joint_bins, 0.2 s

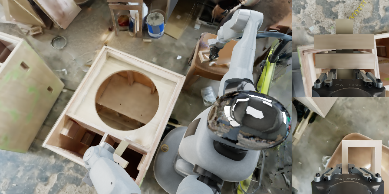R joints -117 -13 1 65 68 14 -32, 117 -711 584, 2 4 -100, 60 -80 -2, 15. L joints 80 69 -33 -118 112 -8 -43, 360 261 884, 0 0 -100, 100 -10 0, 39. Camera 198 223 1875, 16 -32 -93, -90 -44 0

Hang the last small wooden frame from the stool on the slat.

149 106 94 150 145 150 128 1 128 128 128 128 128 128 128 0
